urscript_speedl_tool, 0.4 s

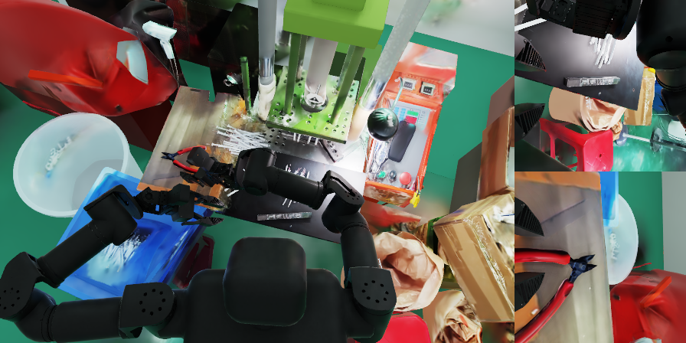R -260 1118 458, -74 58 34, 42 0 91, 39. L -132 1042 280, 82 57 0, 0 0 -100, 36. Camera 1146, -2 93 37, 100 2 0

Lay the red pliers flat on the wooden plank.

speedl(in_tool([0.042, -0.003, -0.110, 0.00, 0.00, 0.01]), a=5) # right
rq_move(147) # right
speedl(in_tool([0.000, 0.000, 0.000, 0.00, 0.00, 0.00]), a=5) # left
rq_move(155) # left
